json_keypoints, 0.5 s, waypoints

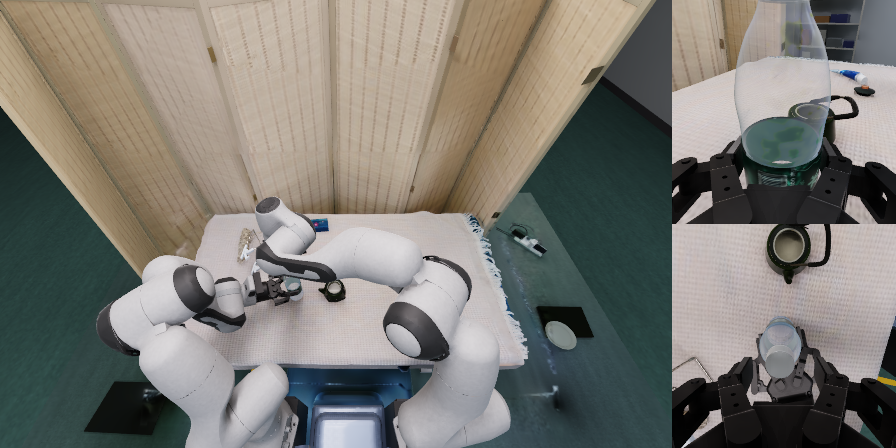R 448 203 269, -1 -1 -100, -98 -17 1, 56. L 451 212 105, 35 -90 -26, -93 -36 0, 59. Camera -43 0 1138, 62 3 -79, 2 -100 -3
{"right": {"points": [448.9, 204.6, 389.2, 485.2, 209.5, 268.8, 410.4, 196.4, 269.7]}, "left": {"points": [409.1, 320.3, 136.0, 413.9, 198.0, 104.9, 487.5, 226.3, 104.9]}}

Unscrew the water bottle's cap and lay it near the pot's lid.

{"right": {"points": [450.0, 211.2, 352.1, 487.2, 218.0, 232.0, 412.4, 204.9, 232.1]}, "left": {"points": [409.2, 320.3, 135.7, 432.3, 205.1, 104.6, 469.2, 219.2, 104.6]}}
